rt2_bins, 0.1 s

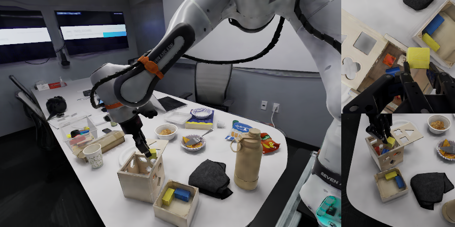R 507 266 207, -15 -23 -96, -90 44 3, 30. Camera 32 516 603, 71 -57 -42, -66 -75 -10

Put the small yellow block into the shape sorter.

0 130 128 128 129 127 132 254
